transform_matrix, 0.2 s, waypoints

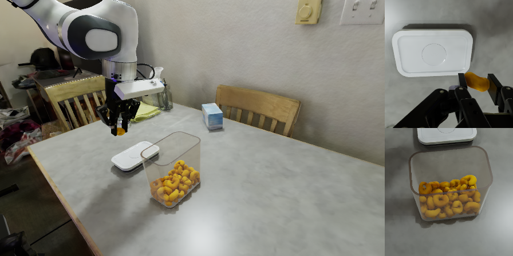R 522 139 159, -15 16 -98, -99 -9 13, 33. Camera 273 -428 451, 63 62 -46, 68 -73 -6
matrix: 0.065 -0.987 -0.147 0.522 -0.983 -0.089 0.163 0.139 -0.174 0.134 -0.976 0.159; gripper: 0.033

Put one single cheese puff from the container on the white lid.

matrix: 0.056 -0.987 -0.148 0.526 -0.982 -0.082 0.172 0.155 -0.182 0.135 -0.974 0.112
